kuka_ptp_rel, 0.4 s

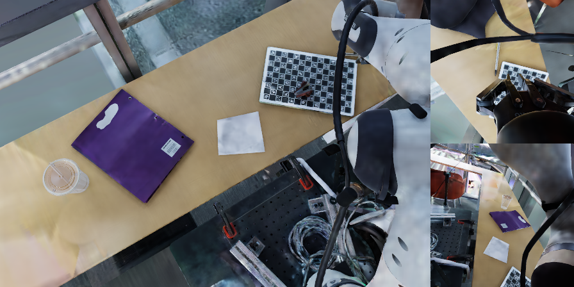R joints -20 42 -22 -94 14 134 -111, 529 -441 98, -5 -7 -100, -91 41 1, 25. Camera 298 184 989, 22 -12 -97, -48 -88 0

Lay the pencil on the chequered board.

PTP_REL {A1 -4.80, A2 8.26, A3 0.86, A4 11.67, A5 0.58, A6 -2.99, A7 1.34}
GRIP(24.9)
